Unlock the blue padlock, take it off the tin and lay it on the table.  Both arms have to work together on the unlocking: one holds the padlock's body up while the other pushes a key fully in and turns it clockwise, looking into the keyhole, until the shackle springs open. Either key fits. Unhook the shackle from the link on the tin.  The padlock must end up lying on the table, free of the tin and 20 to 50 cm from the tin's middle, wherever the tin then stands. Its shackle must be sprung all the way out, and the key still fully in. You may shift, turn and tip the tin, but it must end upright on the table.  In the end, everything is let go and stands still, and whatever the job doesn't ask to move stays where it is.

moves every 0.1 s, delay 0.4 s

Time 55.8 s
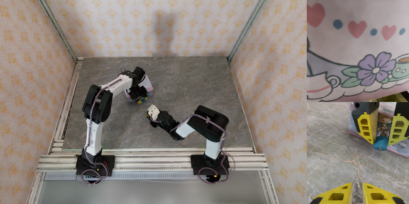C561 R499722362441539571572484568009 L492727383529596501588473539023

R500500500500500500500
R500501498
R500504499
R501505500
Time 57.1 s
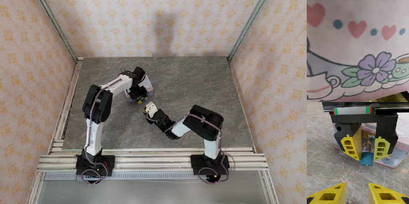C561 R499720368447536577578485561021 L492727383529596501588473540023

R510524488484492495500
R509523487484492496500
R508523487484491496500
R507519488486493496500
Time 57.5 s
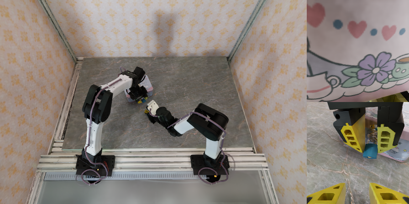C561 R500723367441545567572492569024 L492727383529596501588473540023

R505514490489495497500
R503510491492496498500
R502507494494498498500
R503506495495499498500
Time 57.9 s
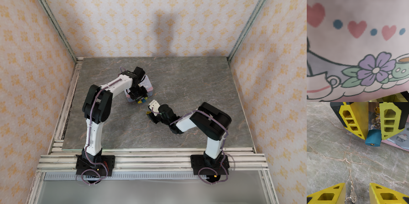C561 R502728365438553558568498573024 L492727383529596501588473540023

R503506496496499498500
R502504498497499498500
R502503499
hold
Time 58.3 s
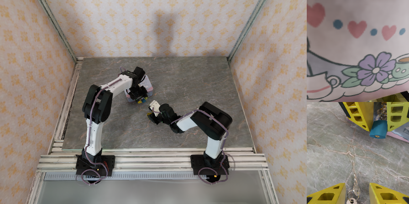C561 R502729364437555555566501575024 L492727383529596501588473540023

hold
R498498501
R498498502
R498498502
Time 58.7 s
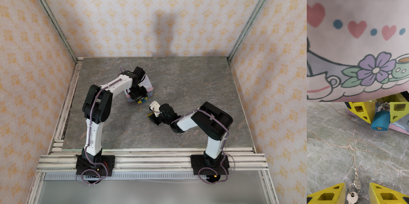C561 R503731363438558552565502576024 L492727383529596501588473540023

R498498502
hold
hold
hold
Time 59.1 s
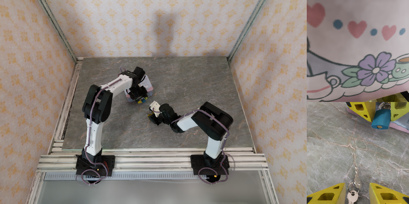C561 R503730363438558552565502576024 L492727383529596501588473540023

hold
R492500500502494500500
R486501500503489500500
R485501499503489500500
R488509494502491499500
R492516490500494498500
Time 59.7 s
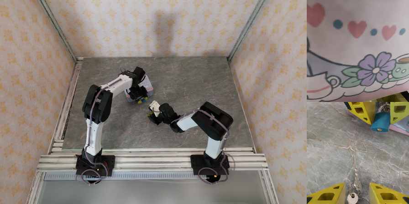C561 R503730363437558552565502576024 L492727383529596501588473540023

R494517489500495498500
R494516491501496498500
R493515491501497499500
R495516491501497499500
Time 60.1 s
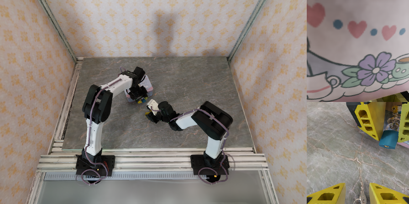C561 R499728364433555549560502580024 L492727383529596501588473540023

R496517492
R497517493
R498517493
R500515494
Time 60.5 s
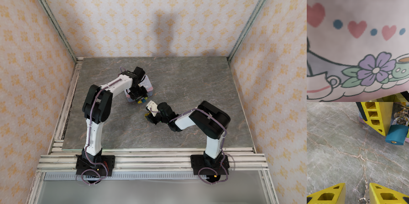C561 R498730362432556548558502581024 L492727383529596501588473540023

R501513494
R501512494
R502513494
R502514494
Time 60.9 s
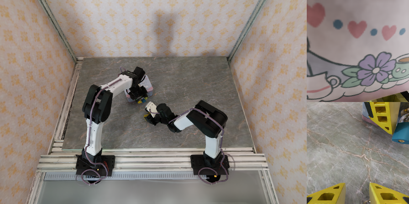C561 R497731362431555547558502582024 L492727383529596501588473540023

R503513494
R504510495
R503505497
R501502499
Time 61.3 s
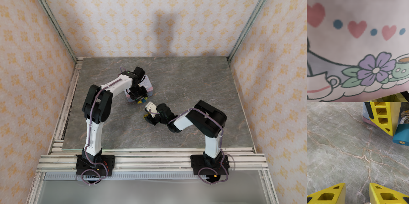C561 R496731362431554547557501582024 L492727383529596501588473540023

hold
hold
R502502500
R502501500
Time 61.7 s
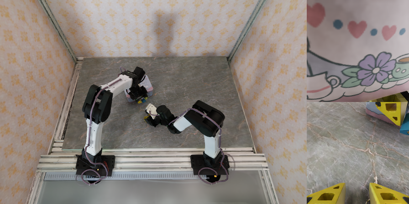C561 R497734361431555547557501582024 L492727383529596501588473540023

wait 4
R502496502
R504490504
R507490507499503500500
R508490508497504500500
R510490509497506501500
R509489509497505501500
R508491508498504502500
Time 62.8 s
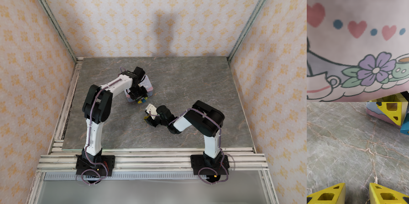C561 R497734360431556547556500583024 L492727383529596501588473540023

R508493508498504502500
R508495508498503502500
R507496508498502502500
R505495506498502502500
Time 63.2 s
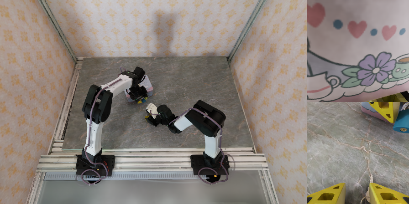C561 R499734362433557548558500581024 L492727383529596501588473540023

R504495504498501502500
R502495501
R502495501
R501495501
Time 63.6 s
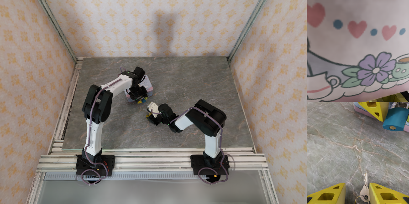C561 R501734364434557550560500580024 L492727383529596501588473540023

R501495501
R501495501
R500495499
R499496499
R499496499
R499498499
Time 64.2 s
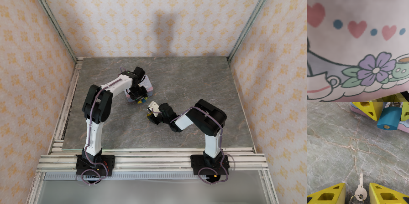C561 R502734365434557550561501579024 L492727383529596501588473540023

hold
hold
hold
hold
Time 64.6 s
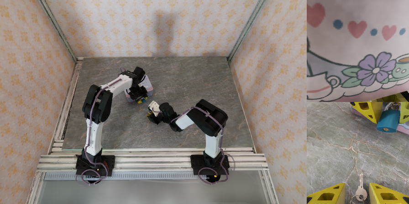C561 R501733364433556549560503580024 L492727383529596501588473540023

hold
R501501501501508500500
R502502502501515500500
R503505503501514500500
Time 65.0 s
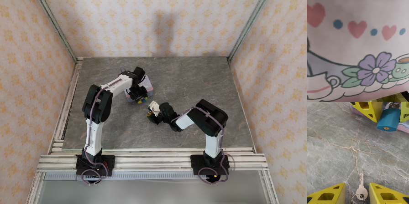C561 R501733364433557548561503580024 L492727383529596501588473540023

R502506504502511500500
R503504506503508500500
R502504505503506500500
R501505503503504500500
R500505502503503500500
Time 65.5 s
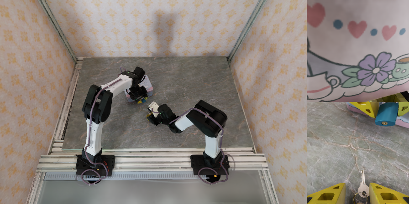C561 R502734364438558553567504574024 L492727383529596501588473540023

R499505502502502500500
R499505502
R500506501
R500505501
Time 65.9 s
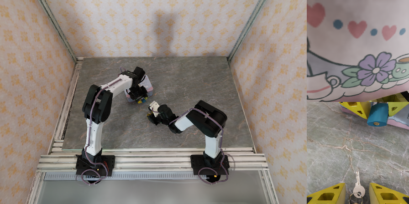C561 R502734365439557555570504572024 L492727383529596501588473540023

R500503500
R501502500
R501502500
R501502499
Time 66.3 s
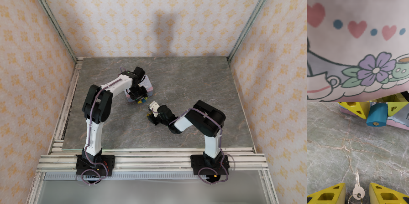C561 R502734365440556557570503571024 L492727383529596501588473540023

R501502499
R501502499
R501502499
R501502499
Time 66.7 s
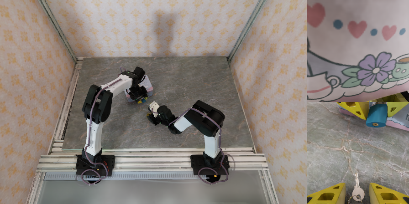C561 R502734365440556558571503571024 L492727383529596501588473540023

R501502499
R501502499
R501502499
R501502499
R501502499
R501502499
R501502499
R501502499
hold
R501502499
R501503499
R501503499
R500503500
R500503499
R500503499
R501503500
R501503499
R501503499
R501503499
R501503499
R501503499
R501502499500500499485
R501501499500500499485
R501501499499500499491
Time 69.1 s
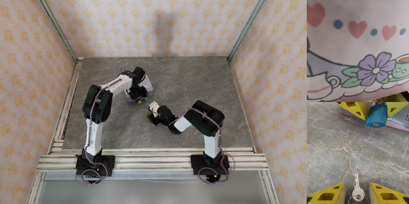C561 R502734365440555558571503571024 L492727383529596501588473540023

hold
hold
hold
R500501499499500499505
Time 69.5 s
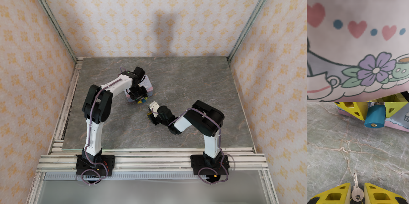C561 R502734366440555558571503570013 L492727383529596501588473540023

R500501499
R500501499499500499508
hold
hold
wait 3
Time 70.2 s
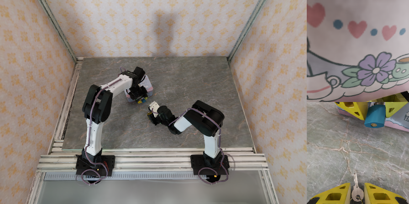C561 R502734366440555558571503570013 L492727383529596501588473540023

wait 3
R499494498501500500500
R498489497503500500500
R498486497504500501500
R498483498506501502500
R498482501507502503500
R498480502508503503500
R497479503509504503500
R497479504510506504500
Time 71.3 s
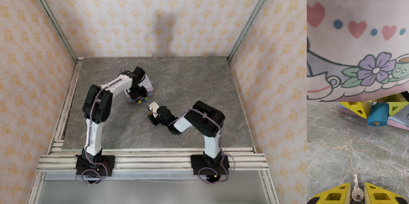C561 R502734364441556558571502570013 L492727383529596501588473540023

R497479505509505505500
R497479506508504506500
R497479507507503506500
R497479507507503506500
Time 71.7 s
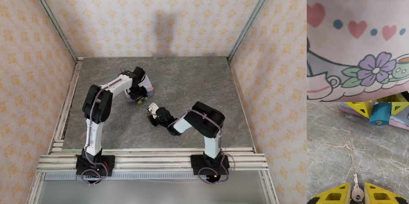C561 R502734363444556561572498569013 L492727383529596501588473540023

R497479507507502506500
R497479507507502507500
R496480507507501507500
R494480507506501507500
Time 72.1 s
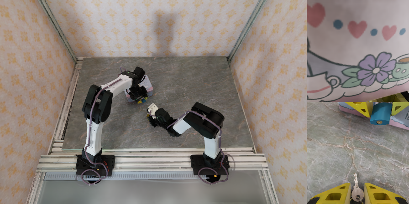C561 R502734363445556562573497568013 L492727383529596501588473540023

R492481507506500506500
R493483506505500506500
R494488504503500504500
R496493502
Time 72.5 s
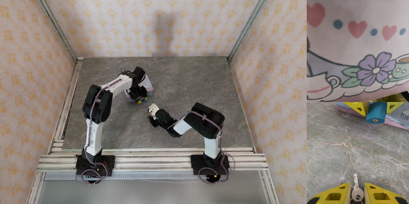C561 R503733363446555564575496566013 L492727383529596501588473540023

R498497501
R498498501
R498499501
R498500501
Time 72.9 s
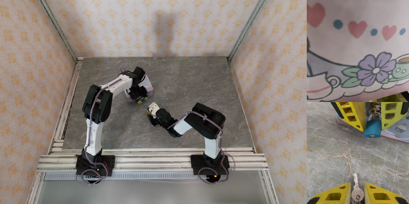C561 R501730365444550566575497566013 L492727383529596501588473540023

hold
hold
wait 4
R500502499
R501502499
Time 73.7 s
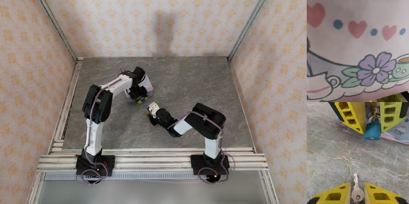C561 R501729365444549567575497566013 L492727383529596501588473540023

R500502499
R500501500501502499500
R499500502503504499500
R499499504505507499500
R499498507507510499500
R500499510509512499500
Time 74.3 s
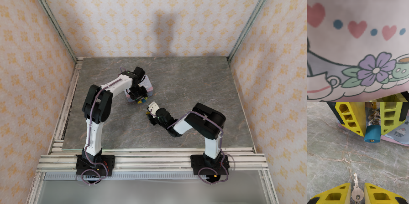C561 R501729365444549567575497566013 L492727383529596501588473540023

R500501512510514499500
R502503513510516499500
R503501513511517499500
R503500513512517499500
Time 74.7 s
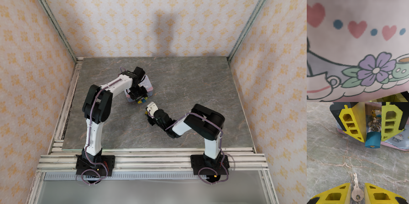C561 R499726366448544573579492561013 L492727383529596501588473540023

R504500513512517499500
R505502513511517499500
R506502512511516498500
R506503510510515497500
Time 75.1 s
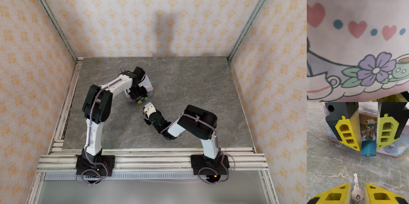C561 R497726368458537583586485549013 L492727383529596501588473540023

R506504509510514496500
R507506508507510496500
R509507508504507496500
R510508506502505496500
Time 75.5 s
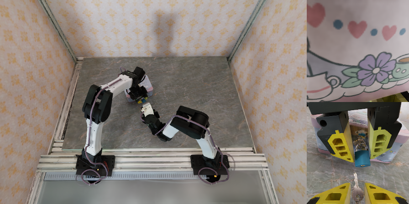C561 R496724372470527592592482535013 L492727383529596501588473540023

R508509505501504496500
R507510504501503495500
R507512503500502495500
R507513503500502495500
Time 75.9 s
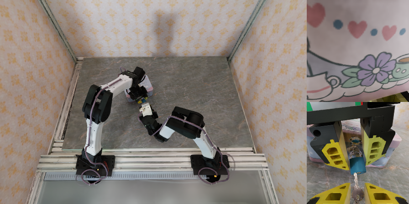C561 R496723373477522595594481528013 L492727383529596501588473540023

R507513502500502495500
R506511501500501495500
R504506501500501497500
R502502501
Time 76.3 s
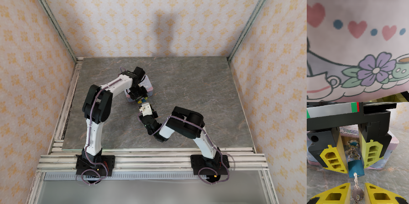C561 R496723374478521595594481527013 L492727383529596501588473540023

R502501501
R502501501
hold
hold
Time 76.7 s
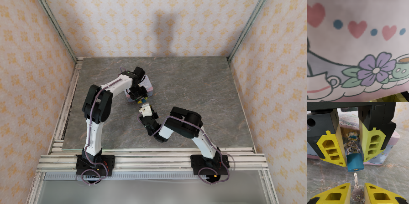C561 R497725374479522595594477526013 L492727383529596501588473540023

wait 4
R500503502
R500505504
R500505505
R497503506
R494499506
R493497504
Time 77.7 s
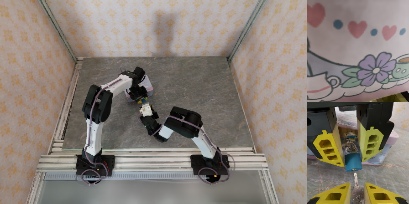C561 R498726374480522596594476525013 L492727383529596501588473540023

R493497502500497501500
R494498501500497501500
R494499500500497501500
R493499500500497501500
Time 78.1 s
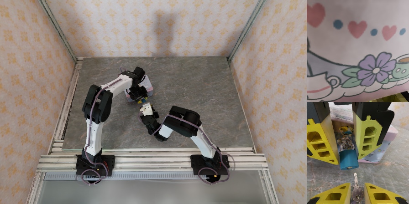C561 R498727376482522596594476523013 L492727383529596501588473540023

R493499500500497501500
R493499500500497501500
R495499499
R497500499
hold
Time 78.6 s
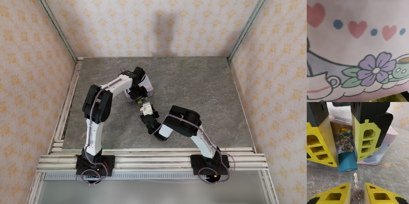C561 R498727376481522596594476524013 L492727383529596501588473540023

hold
hold
hold
hold
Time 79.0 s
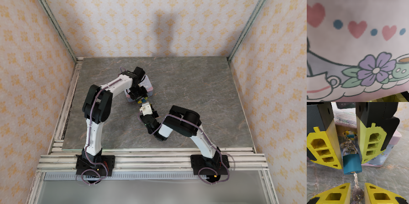C561 R497727376479522595594477526013 L492727383529596501588473540023

R499500500
R498500501
R497499502
R497499503
R497499505
R497499506
R497499505
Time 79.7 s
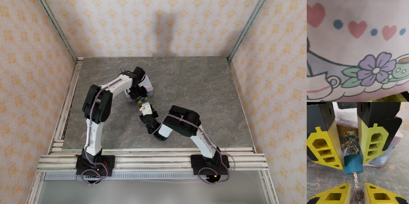C561 R496727377479521595594477526013 L492727383529596501588473540023

R497498506
R496497508
R496497508
R496497509500501500500
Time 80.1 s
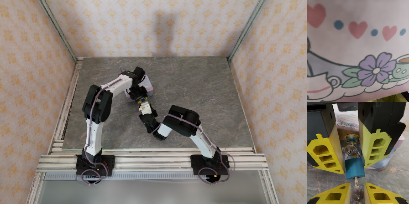C561 R496726378479521596594478525013 L492727383529596501588473540023

R496497508
R496498507
R498498505
R498498504 L502499499
